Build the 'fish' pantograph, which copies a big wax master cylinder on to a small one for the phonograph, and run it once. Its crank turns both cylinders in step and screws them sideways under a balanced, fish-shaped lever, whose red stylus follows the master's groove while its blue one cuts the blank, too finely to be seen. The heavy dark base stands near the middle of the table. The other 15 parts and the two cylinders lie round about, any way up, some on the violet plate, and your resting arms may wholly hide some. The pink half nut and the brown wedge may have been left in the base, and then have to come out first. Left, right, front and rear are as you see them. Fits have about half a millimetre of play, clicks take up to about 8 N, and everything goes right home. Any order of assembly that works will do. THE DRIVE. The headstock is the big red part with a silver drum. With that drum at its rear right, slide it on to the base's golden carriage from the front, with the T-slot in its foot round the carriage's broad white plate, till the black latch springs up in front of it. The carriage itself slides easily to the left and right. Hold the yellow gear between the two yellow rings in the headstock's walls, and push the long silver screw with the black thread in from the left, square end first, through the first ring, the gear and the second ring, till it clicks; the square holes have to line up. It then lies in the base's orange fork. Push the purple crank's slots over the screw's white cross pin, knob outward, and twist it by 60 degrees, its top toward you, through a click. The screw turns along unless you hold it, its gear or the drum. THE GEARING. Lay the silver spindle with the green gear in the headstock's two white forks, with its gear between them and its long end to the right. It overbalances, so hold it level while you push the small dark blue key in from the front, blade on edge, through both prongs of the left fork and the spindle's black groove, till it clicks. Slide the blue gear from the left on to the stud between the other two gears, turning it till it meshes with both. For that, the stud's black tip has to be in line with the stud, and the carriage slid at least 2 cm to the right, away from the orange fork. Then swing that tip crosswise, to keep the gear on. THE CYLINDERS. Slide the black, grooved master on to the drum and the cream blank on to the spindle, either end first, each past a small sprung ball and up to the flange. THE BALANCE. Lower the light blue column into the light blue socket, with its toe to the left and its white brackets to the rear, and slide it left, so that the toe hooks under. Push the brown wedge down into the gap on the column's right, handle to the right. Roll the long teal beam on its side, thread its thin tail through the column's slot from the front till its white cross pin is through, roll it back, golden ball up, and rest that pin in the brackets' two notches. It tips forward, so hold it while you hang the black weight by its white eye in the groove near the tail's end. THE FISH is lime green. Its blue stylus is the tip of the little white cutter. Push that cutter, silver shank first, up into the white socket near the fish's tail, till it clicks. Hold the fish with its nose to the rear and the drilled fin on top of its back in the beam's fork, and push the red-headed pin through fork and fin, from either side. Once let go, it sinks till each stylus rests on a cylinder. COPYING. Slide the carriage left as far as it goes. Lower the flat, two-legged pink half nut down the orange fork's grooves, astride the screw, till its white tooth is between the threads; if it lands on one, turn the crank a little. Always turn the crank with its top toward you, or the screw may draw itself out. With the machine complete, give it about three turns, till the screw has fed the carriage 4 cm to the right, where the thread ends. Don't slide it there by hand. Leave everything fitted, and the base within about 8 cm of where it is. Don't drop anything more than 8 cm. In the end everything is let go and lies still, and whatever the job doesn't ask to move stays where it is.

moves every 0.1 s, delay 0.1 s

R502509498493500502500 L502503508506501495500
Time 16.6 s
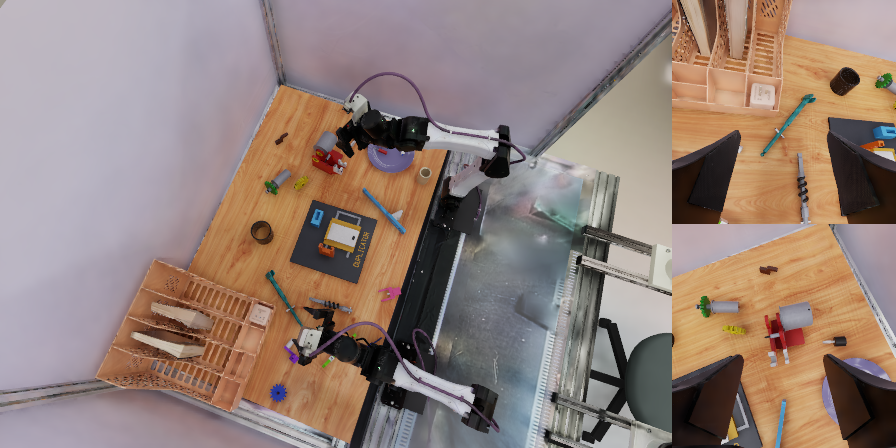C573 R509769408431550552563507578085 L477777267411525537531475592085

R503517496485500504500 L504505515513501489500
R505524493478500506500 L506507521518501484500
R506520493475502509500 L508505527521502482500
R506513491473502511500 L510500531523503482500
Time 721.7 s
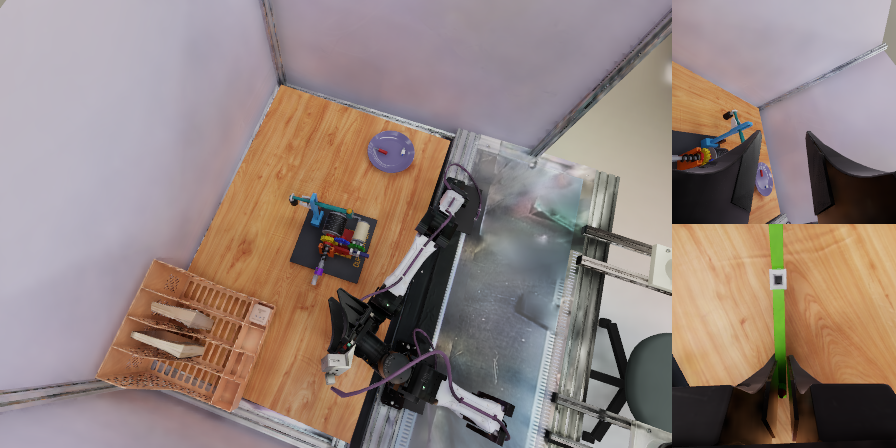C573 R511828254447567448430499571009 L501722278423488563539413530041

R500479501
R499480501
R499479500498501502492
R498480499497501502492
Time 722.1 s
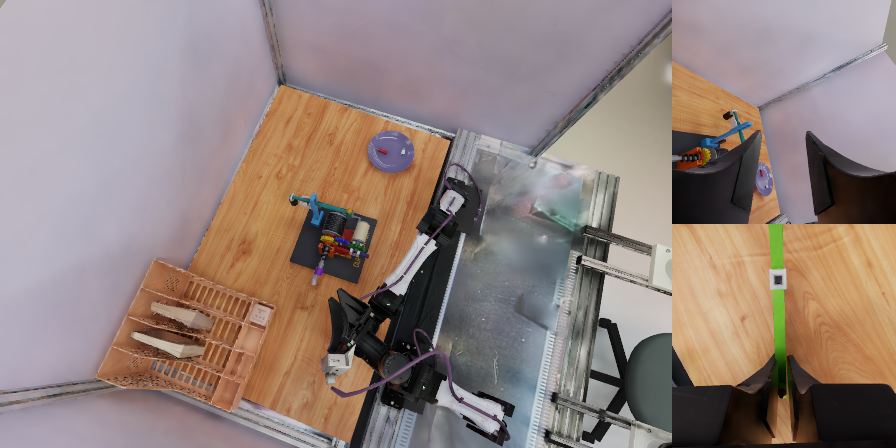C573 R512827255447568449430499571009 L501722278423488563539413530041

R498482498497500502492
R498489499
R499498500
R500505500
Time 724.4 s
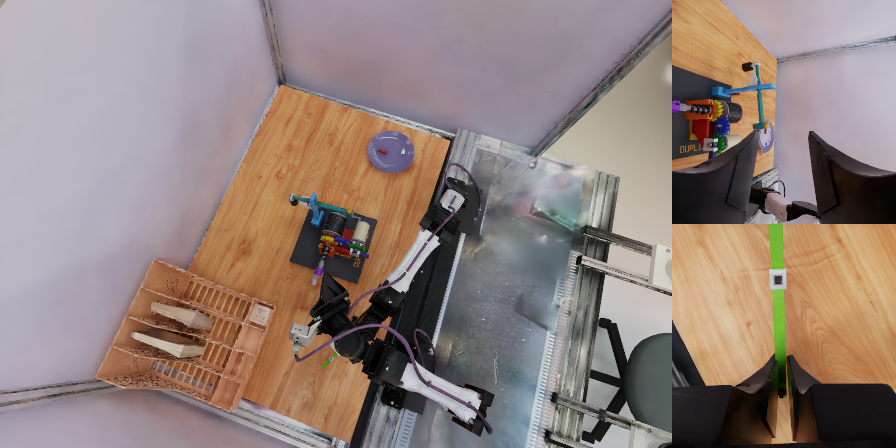C573 R511822254446565447430500571009 L494745292440525576508407536047

L519531520499516474500
L521530520499516473500
L522529519500516472500
L523528517500515472500
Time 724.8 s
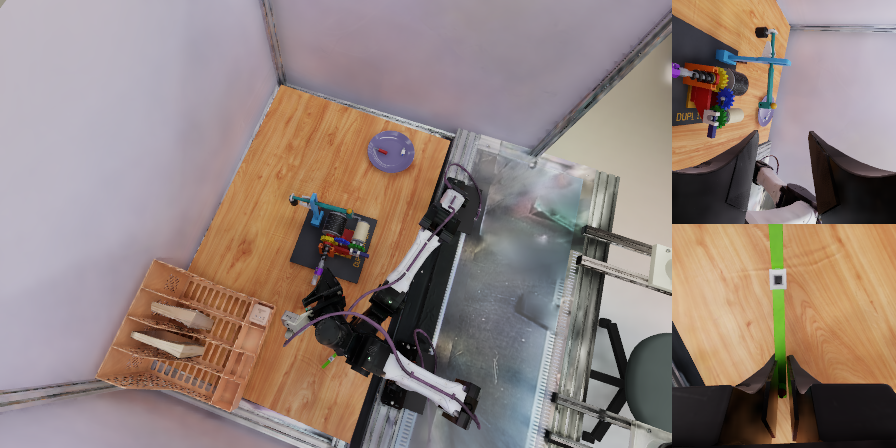C573 R511822254446565447430500571009 L495756297457539581491408539047

L524526515500514471500
L525524514501514471500
L526521513501514470500
L527519512502513470500
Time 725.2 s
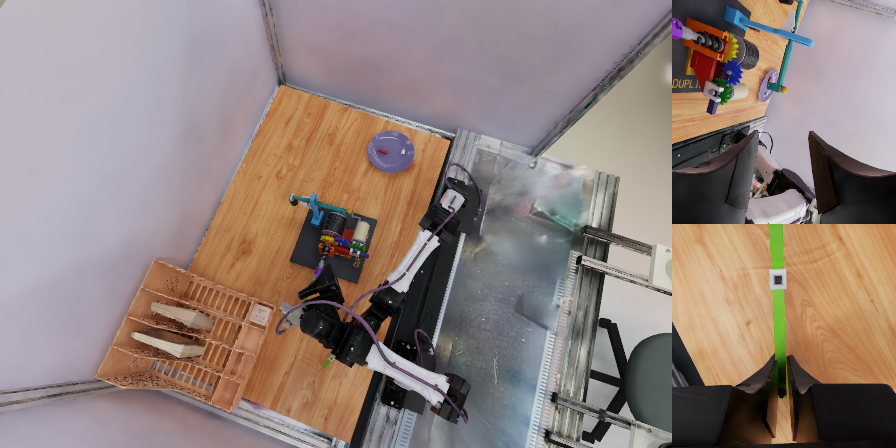C573 R511822254446566447430500571009 L498765301476549584472414542047

L527517512502512469500
L528514511502511469500
L527512510502511468500
L526510509502510467500
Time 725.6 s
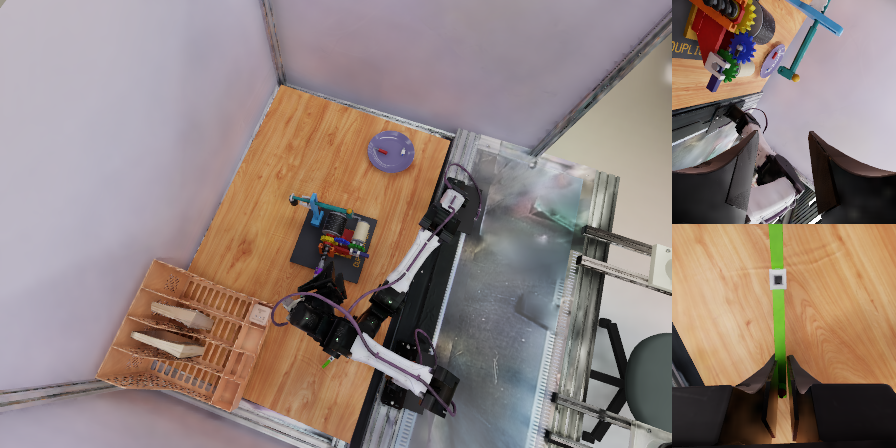C573 R511822254446566447430500571009 L501772304495553585455423546047

L525508508502510467500
L525506507502509467500
L522501505503507474500
L522499504503506475500
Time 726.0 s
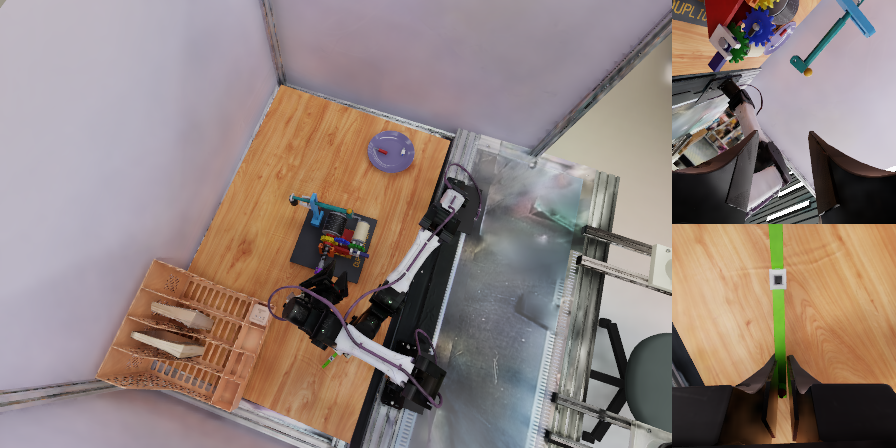C573 R511822254446566447430500571009 L504777306513553584440437549047

L521497504503506475500
L519498504503506475500
L518499504502505473500
L517497504502504473500
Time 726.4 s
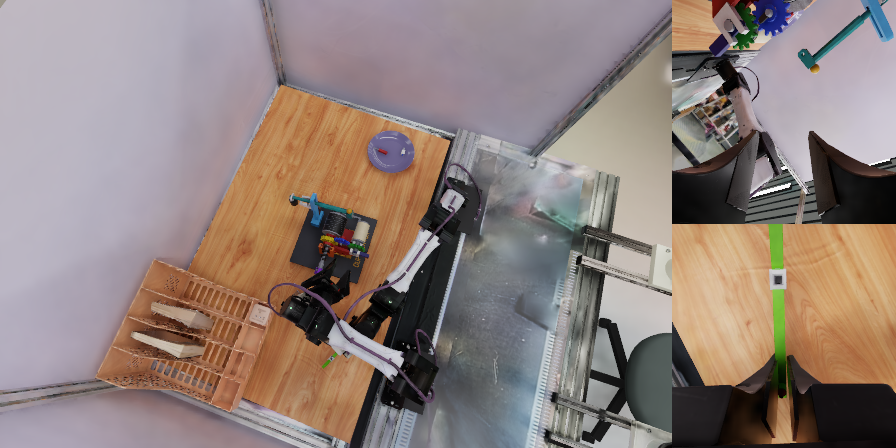C573 R511822254446566447430500571009 L506779307524549584432447551047

L517495504502504474500
L516494504503504475500
L514493503503503479500
L513491501503503484500
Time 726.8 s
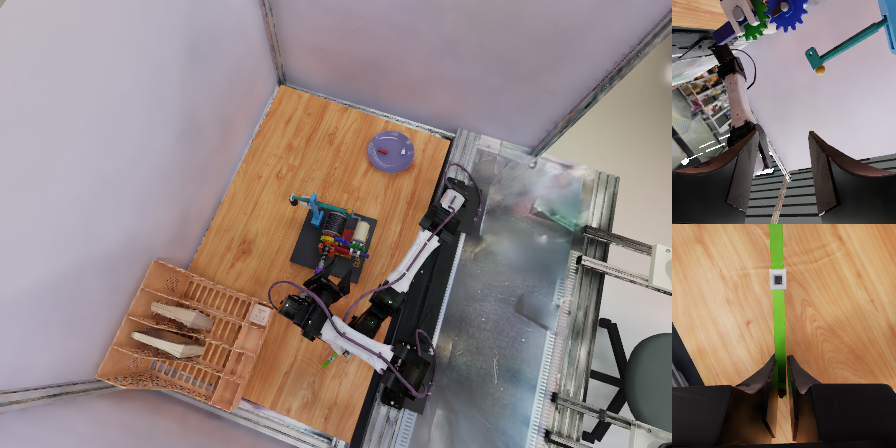C573 R511822254446566447430500571009 L507781309533545583425458552047

L513490500503502487500
L512490500502502489500
L512491500502502489500
L512492500502502490500
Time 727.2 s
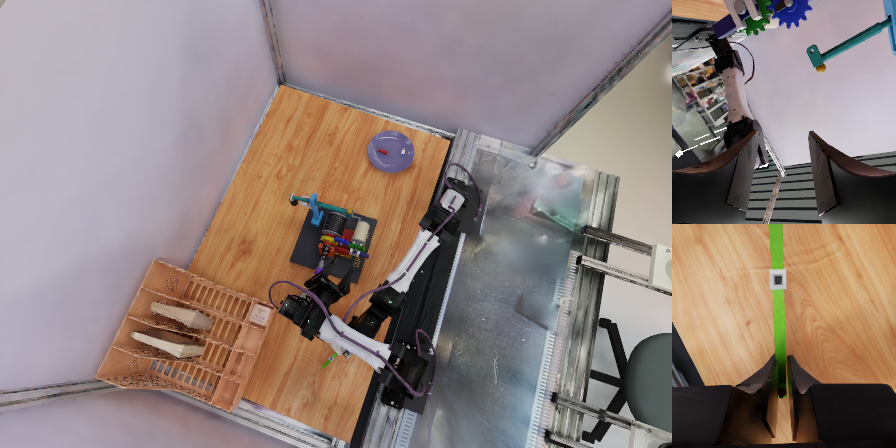C573 R511822254446566447430500571009 L507781309535543583424461552047

L510492500502502491500
L507494500502502493500
L504497500501501496500
hold
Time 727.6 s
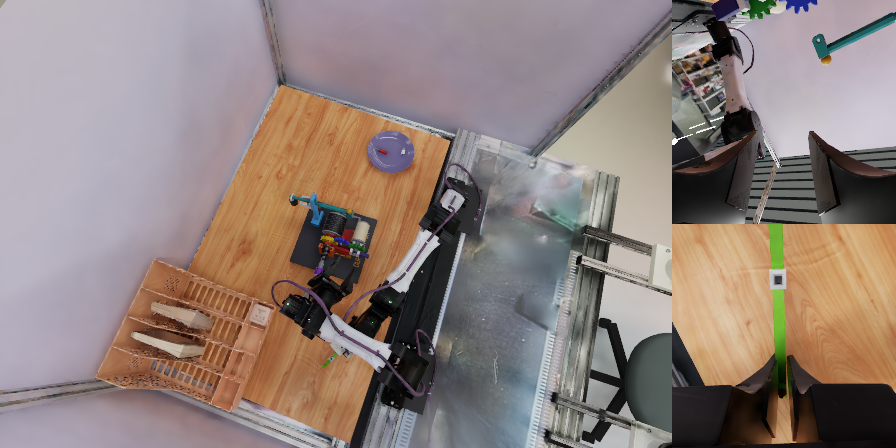C573 R511822254446566447430500571009 L510779309539539583422466553047

hold
hold
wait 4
R513484509502498497492
R527468517504495493492
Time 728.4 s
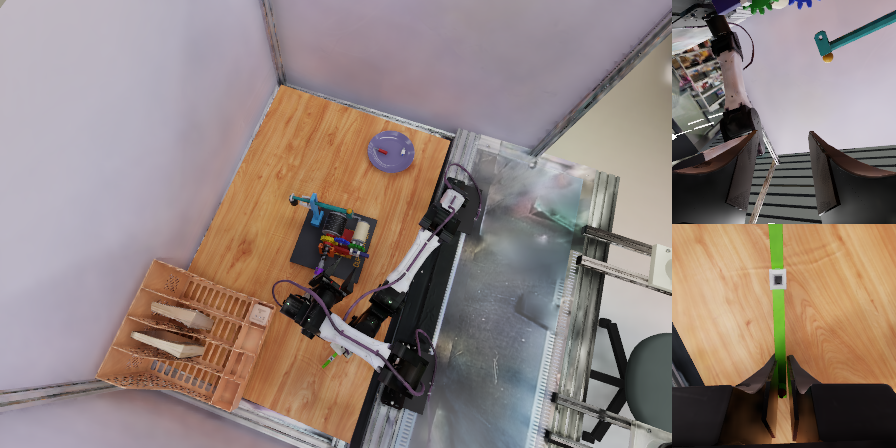C573 R511822255446566447430500571009 L510779309540538583422467553047

R540453527505492490492
R546436531504491490492
R546431531498489496492
R546438531493486501492
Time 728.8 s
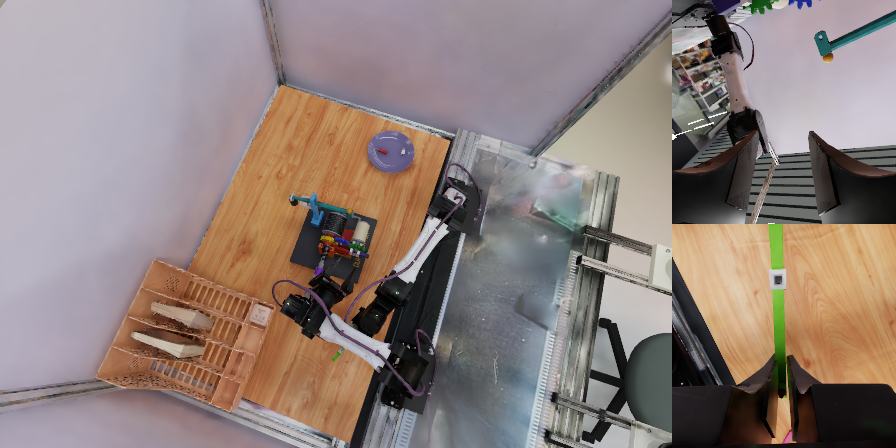C573 R520811262454572448427502568009 L510779309540538583422467553047

R539456526490485507492
R529465516486485512492
R515463508481487517492
R507460506478487520492
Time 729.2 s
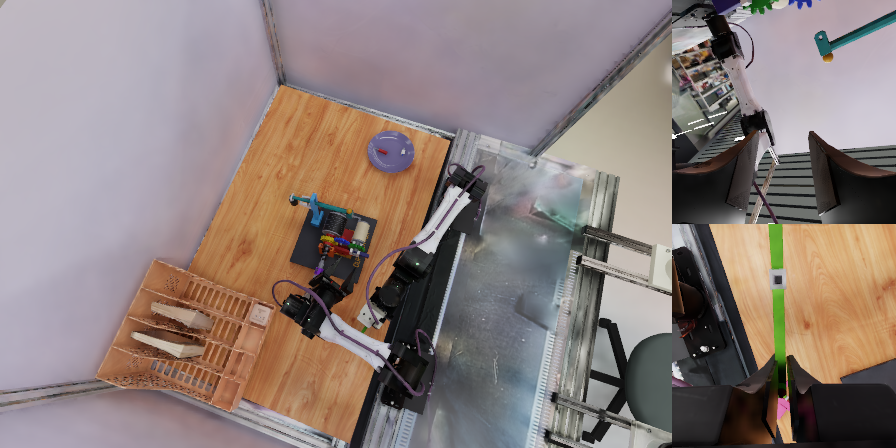C573 R532800273458567439419504559009 L510779309540538583422467553047

R498450514477489523492
R491440521477490526492
R482439528481494525492
R479444531485496523492
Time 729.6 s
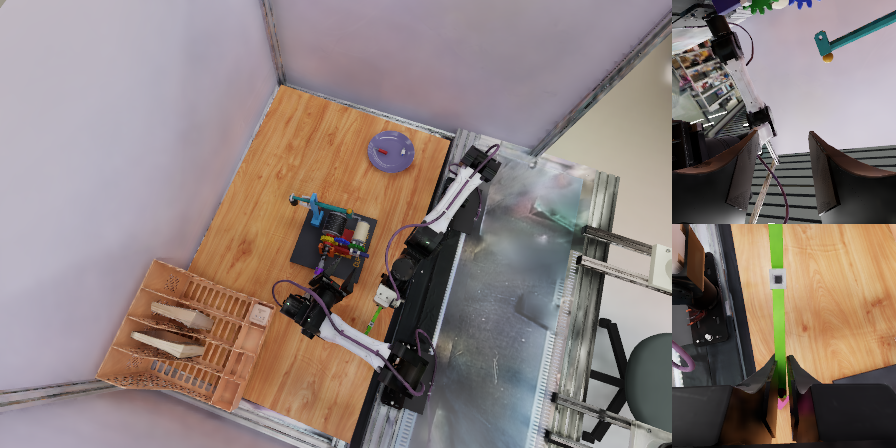C573 R534793281456550426414499551009 L510779309540538583422467553047

R481452530490497520492
R488469519494496514492
R491475522496497513492
R493476526497498514492
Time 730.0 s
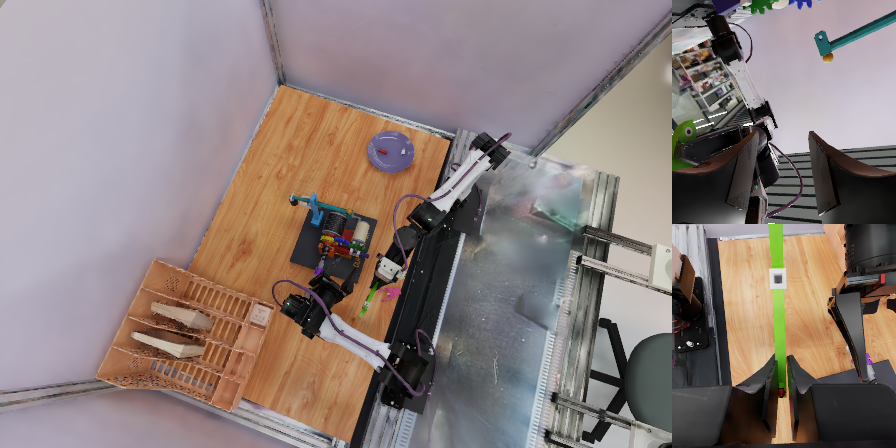C573 R529781291449535421414489551009 L510779309540538583422467553047

R492475536497499515492
R493474527497499513492
R494472527497499515492
R497476528498499515492
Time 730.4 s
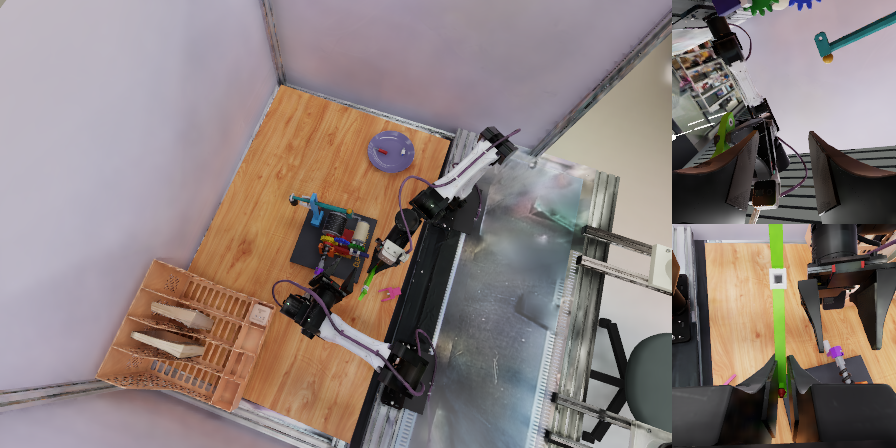C573 R527777301445529422416481552009 L510779309540539583422467553047

R497479537499500516492
R496480528499500514492
R498479528499500516492
R499484529500499517492
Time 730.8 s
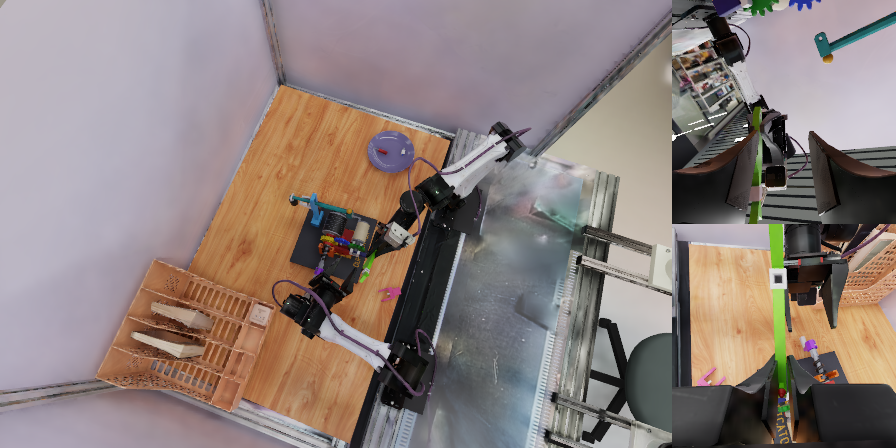C573 R527772312440523423420472553009 L510779309540539583422467553047

R500489538502500518492
R491499534500500515492
R485510523498497512492
R481521513498495508492
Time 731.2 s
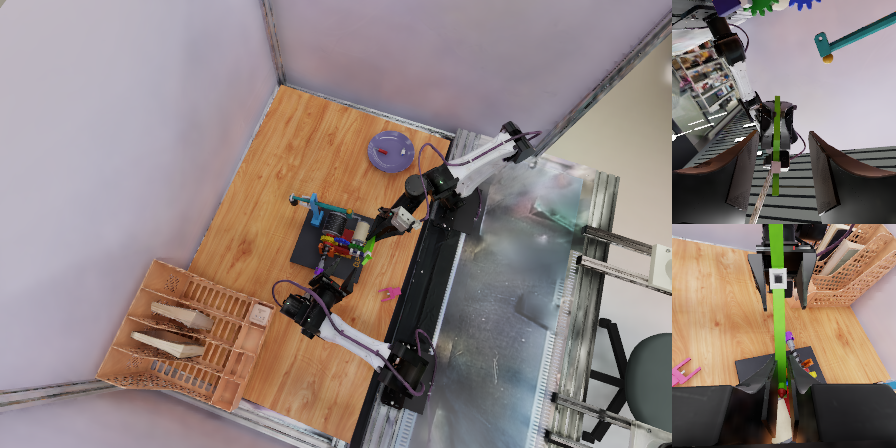C573 R526772324436516425426461555009 L510779309540539583422467553047

R482527505497494503492
R485520500496494503492
R488512496495494503492
R490508497495495503492
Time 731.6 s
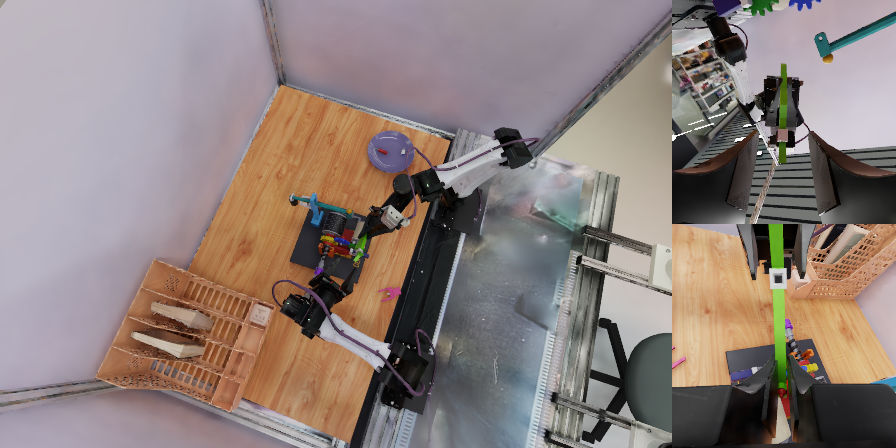C573 R521784327438517424424463554009 L510779309540539583422467553047

R493502497495496503492
R495501499496497502492
R496502499496497501492
R495505500496498500492
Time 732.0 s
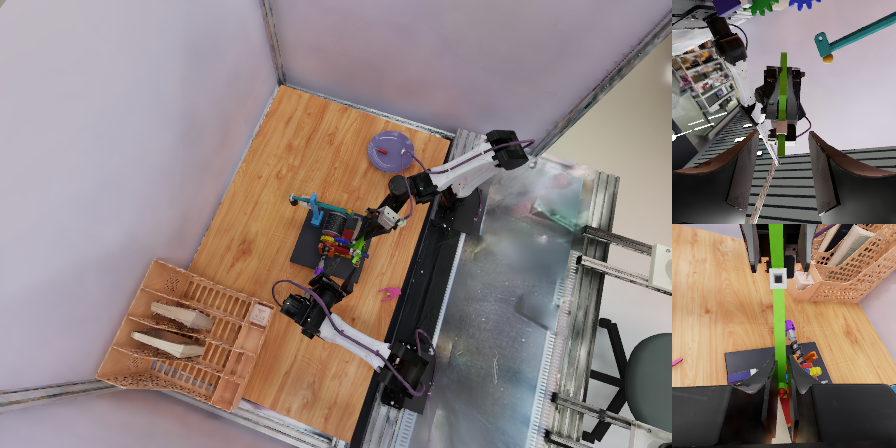C573 R520787327440514421423463552009 L510779309540539583422467553047

R495508501497498499492
R496508501497498499492
R496506501497498499492
R496506501497499499492
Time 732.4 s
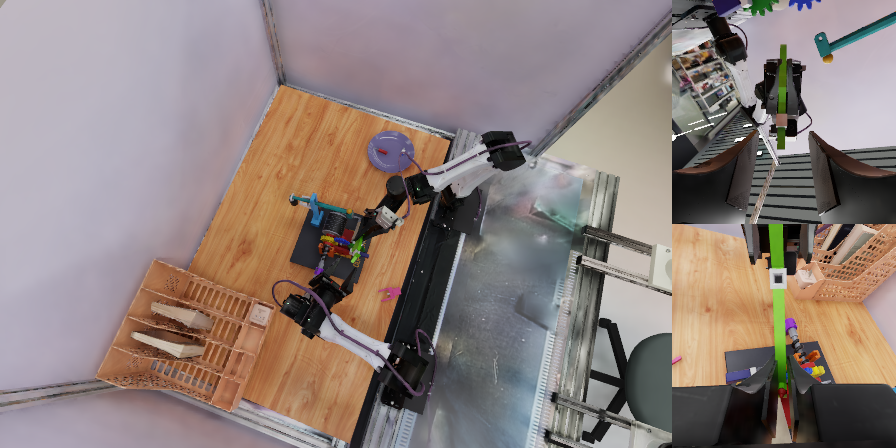C573 R519789327441514421422464552009 L510779309540539583422467553047

R497505500497499499492
R498502500
R498500500
R497499501
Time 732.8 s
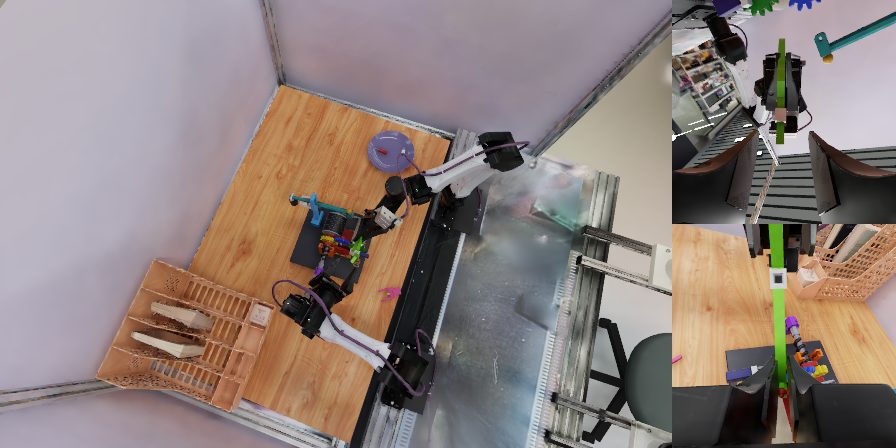C573 R519791327441513420422465552009 L510779309540539583422467553047

R497500501
R497500501
R498501500
hold
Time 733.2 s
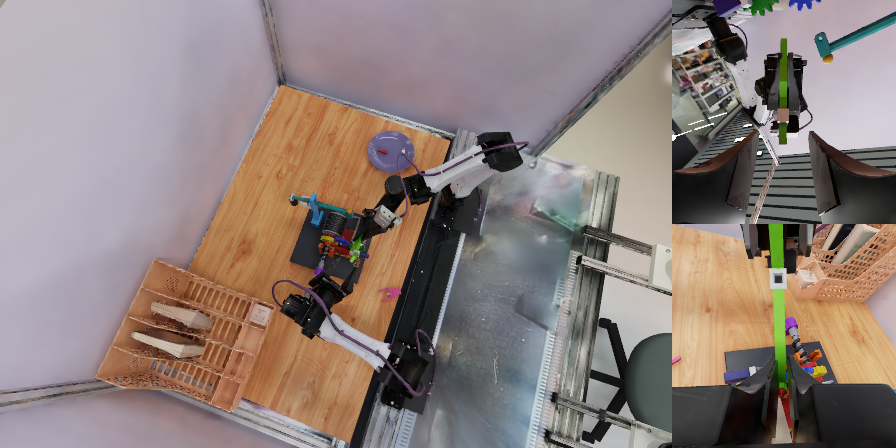C573 R518791328441512420422466552009 L510779309540539583422467553047

hold
hold
hold
hold
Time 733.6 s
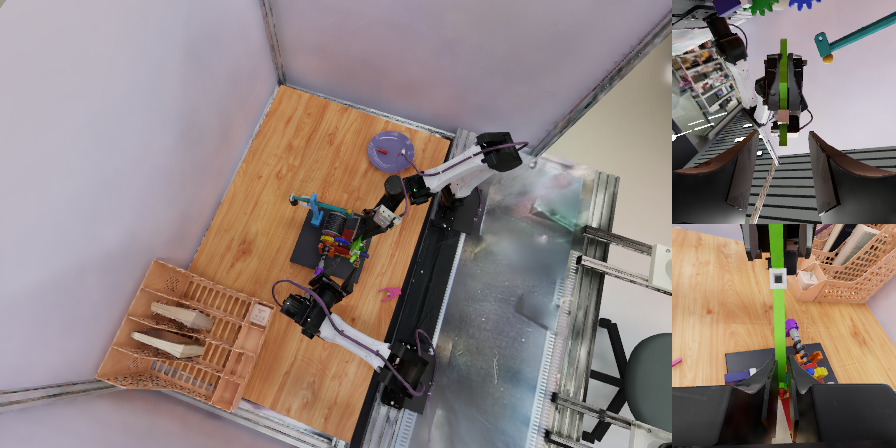C573 R518791327442511420421467552009 L510779309540539583422467553047

hold
L504501506501500499500
L508501511502501498500
L509501513503501498500
L511502512502501498500
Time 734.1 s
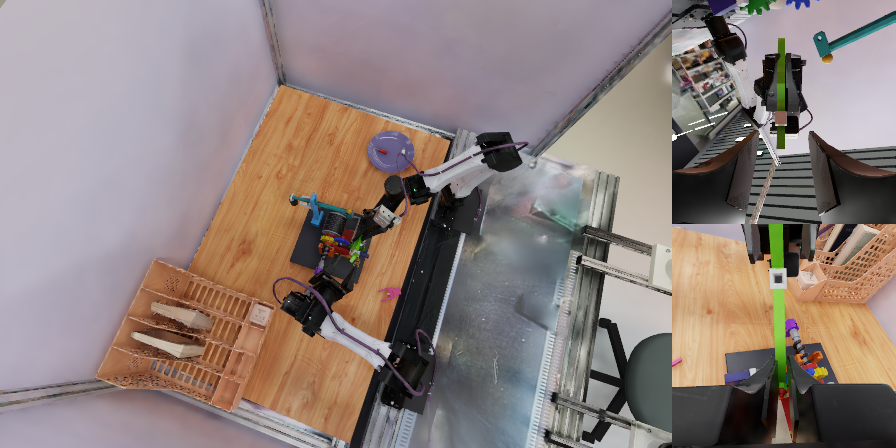C573 R518791327442512420421467552009 L511779311540538583422466553047

L509502509502500498500
L509500507
L510499506
L510499505
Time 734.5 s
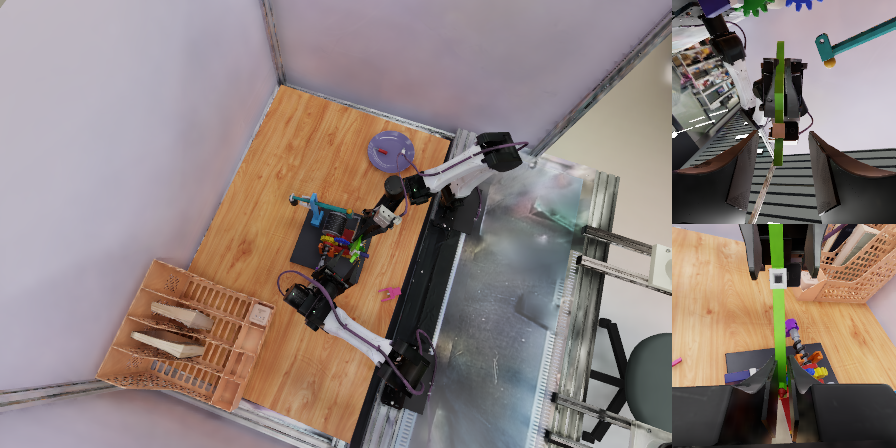C573 R518791327442512420421467552009 L512780315542537583422467554047

L511498505
L509498504
L507499502
L505500499
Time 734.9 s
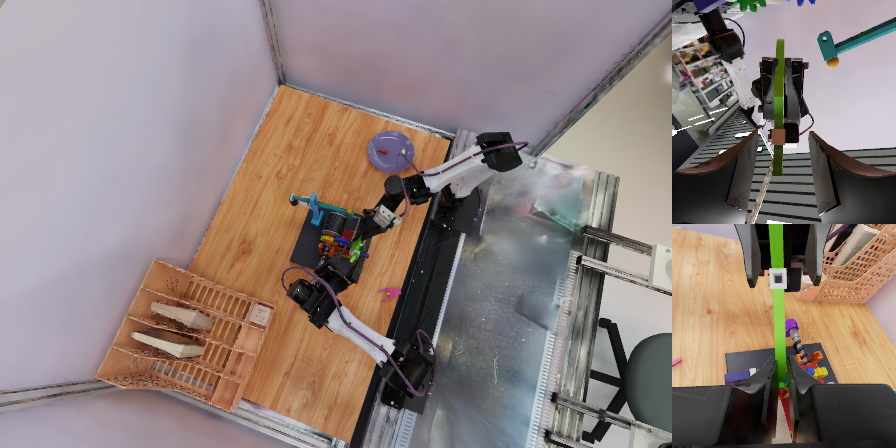C573 R518791327442512420421467552009 L514779317542536583422467554047

L505501497
L505502496
L505502496
L505501497
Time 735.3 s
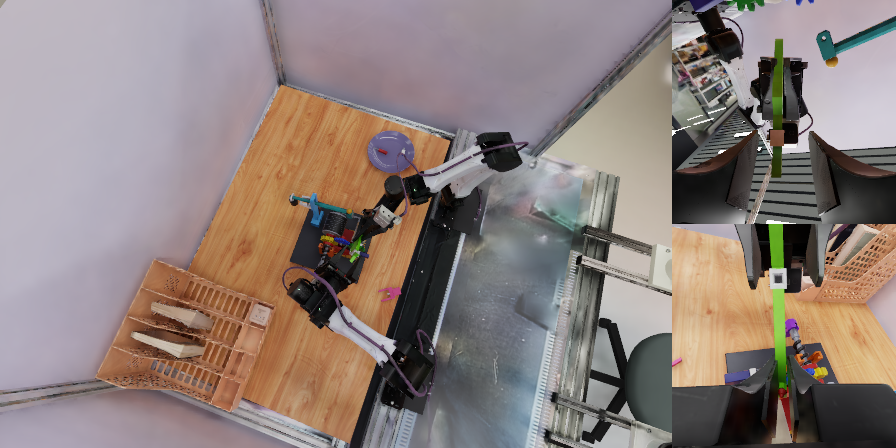C573 R518791327442512420421467552009 L514779317542536584422467553047

L502500499
hold
hold
L500501500500500499460
